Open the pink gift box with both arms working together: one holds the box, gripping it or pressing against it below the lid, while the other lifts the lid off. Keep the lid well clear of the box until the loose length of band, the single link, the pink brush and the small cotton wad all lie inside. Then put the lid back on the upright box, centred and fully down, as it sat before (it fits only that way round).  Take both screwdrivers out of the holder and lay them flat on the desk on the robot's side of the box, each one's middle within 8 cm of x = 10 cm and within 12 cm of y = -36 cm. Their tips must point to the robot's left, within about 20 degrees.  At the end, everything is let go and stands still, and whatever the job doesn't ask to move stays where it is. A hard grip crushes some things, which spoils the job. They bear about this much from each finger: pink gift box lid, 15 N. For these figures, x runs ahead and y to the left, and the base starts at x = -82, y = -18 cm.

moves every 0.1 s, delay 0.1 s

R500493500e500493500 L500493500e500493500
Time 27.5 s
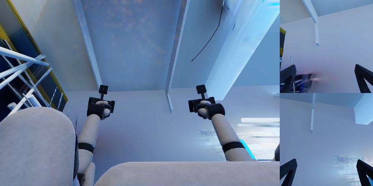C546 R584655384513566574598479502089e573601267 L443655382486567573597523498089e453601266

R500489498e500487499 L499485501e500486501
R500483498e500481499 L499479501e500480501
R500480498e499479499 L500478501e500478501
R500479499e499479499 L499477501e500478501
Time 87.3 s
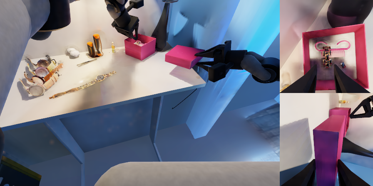C545 R549569357430536562473407524032e618523255 L491567399536585539575499434025e463508297

L447491479501485505506
L443499476500484505508
L443499476501484505506e463493477
L445497477501484505507e466495477
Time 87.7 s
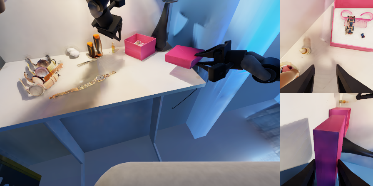C545 R549569357430536562473407524032e618523255 L473565392523586545585504448033e451502290

L446497479501484504505
L444500482500483505500
L444502485500482506500
L444501491500481506500
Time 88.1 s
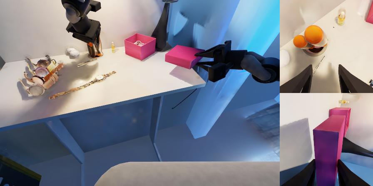C545 R549569357430536562473407524032e618523255 L448566382502587549595513472039e440501281

L444502494500481506500
L443504496500481506500
L444510495499481505500
L456517495499487503500
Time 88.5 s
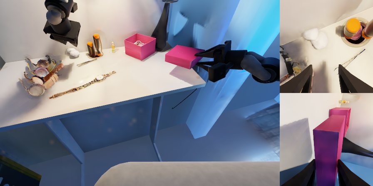C545 R549569357430536562473407524032e618523255 L426567380482586547598522498039e437502280

L468523497500493502500
L479522499500497501500
L484520499e503504504
L491508501e505499502
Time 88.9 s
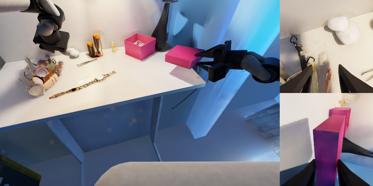C545 R549569357430536562473407524032e618523255 L413576378475586544597525507039e436506282

L500499503
L506492506503501499500
L504494504
L502495503
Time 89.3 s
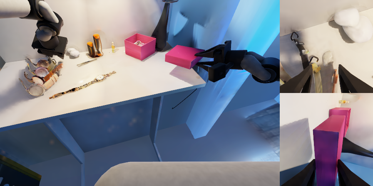C545 R549569357430536562473407524032e618523255 L411578378474586543596526508039e436507283

L502496502
L501496502
L501497501
hold
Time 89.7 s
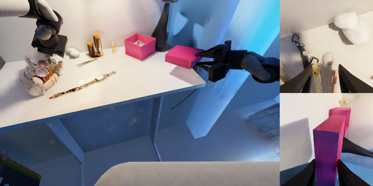C545 R549569357430536562473407524032e618523255 L411577378474586544596525508039e436507282

hold
hold
hold
L499502501500498499500
L499505502500496497500
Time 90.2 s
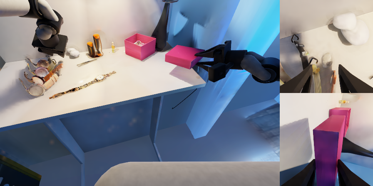C545 R549569357430536562473407524032e618523255 L412577379474586544597525508039e436507282

L499505502500496498500
L498506501499496498500
L499508502500496497500e509502508
L499507502500496498500e510501507
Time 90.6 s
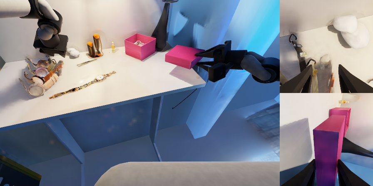C545 R549569357430536562473407524032e618523255 L412579379476587544597521513039e437508284

L501504504500497498500
L502504505500496497500
L500505503500496497500
L499510500499498498500
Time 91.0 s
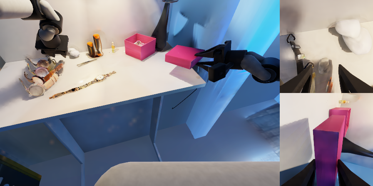C545 R549569357430536562473407524032e618523255 L412580381477587543597517518039e440509286

L498509501499498499500
L499506502
L500507502
L499508501
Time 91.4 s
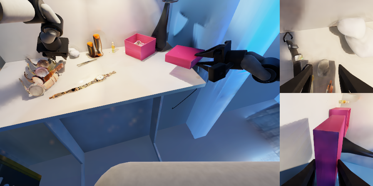C545 R549569357430536562473407524032e618523255 L411583381477588542597516520039e440511288

L498507501
L499506501
L499505501
L500505500
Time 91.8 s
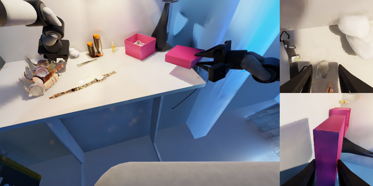C545 R549569357430536562473407524032e618523255 L411585381477588542597516521039e440512288

L499506500
L499506500e505501503
L499507499e505501503
L500500500
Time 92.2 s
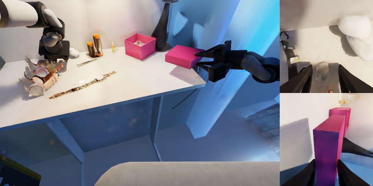C545 R549569357430536562473407524032e618523255 L411586382477588542596516521039e441512289

L500500500
hold
hold
L499501499500500500495
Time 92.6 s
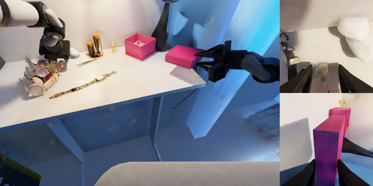C545 R549569357430536562473407524032e618523255 L411586382476587543596516521039e441512289

L499501499500500500495
L499501499500500500494
L500500499500500500494
L500500499500500500494
